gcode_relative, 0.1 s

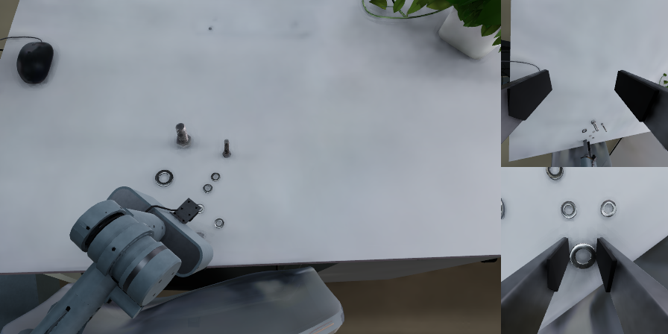R 559 -163 15, 21 12 -97, 52 -86 0, 35. L 463 419 226, 33 1 -94, 94 0 33, 88. Camera 583 -315 631, 20 35 -91, 93 -36 6

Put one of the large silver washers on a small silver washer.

T1 G91 G1 X-3.9 Y5.1 Z8.3 A0.0 B0.1 C0.1 S28.6
